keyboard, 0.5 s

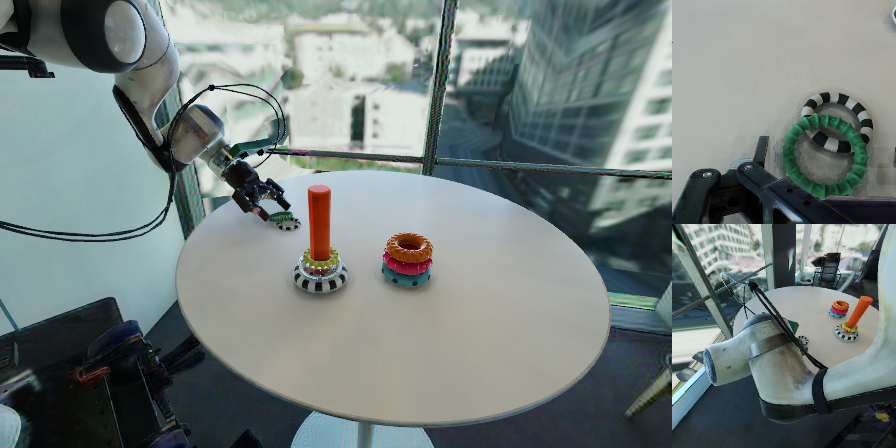R -141 397 775, 73 53 -43, -44 -13 -89, 88. Camera 417, 0 48 88, 100 -1 0

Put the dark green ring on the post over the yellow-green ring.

> a1 r1
